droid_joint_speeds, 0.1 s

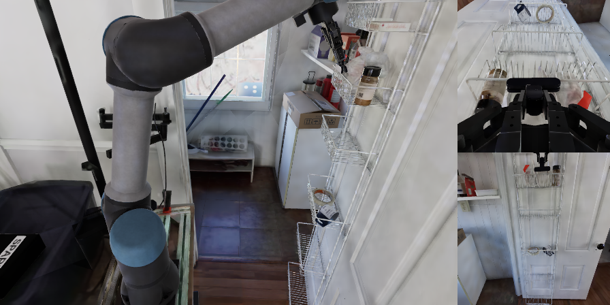R joints -152 -76 57 -97 -111 217, 561 353 553, 53 -13 -84, 23 97 0, 21. Camera 167 -381 672, 8 85 -53, 100 -8 2

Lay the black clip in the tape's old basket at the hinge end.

[0.19, -0.16, 0.36, -0.21, -0.18, 0.13, 1.00]
